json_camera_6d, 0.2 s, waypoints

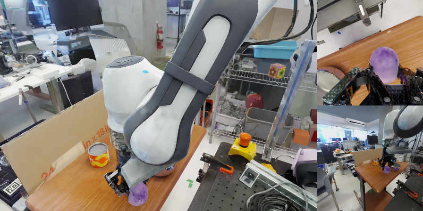R -60 221 539, 0 87 49, -80 30 -52, 45. Camera 529, 0 -87 -50
{"arm": {"position": [-0.060, 0.221, 0.539], "rotation": [0.602, 0.391, -0.696, -0.799, 0.296, -0.524], "gripper": 0.045}}

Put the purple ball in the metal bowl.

{"arm": {"position": [-0.059, 0.219, 0.539], "rotation": [0.601, 0.393, -0.696, -0.799, 0.300, -0.521], "gripper": 0.005}}
